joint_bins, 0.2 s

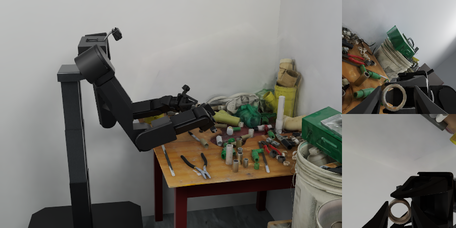R joints -31 1 5 -75 -115 -70 70, 472 7 173, 3 100 8, -82 6 -57, 26. L joints 6 -1 -12 97 56 -14 -22, 463 22 185, 76 -63 15, -53 -47 71, 38. Camera 84 -1758 797, 13 93 -34, 99 -14 0

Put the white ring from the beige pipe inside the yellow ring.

128 128 128 128 128 128 128 60 128 128 127 129 127 129 128 76
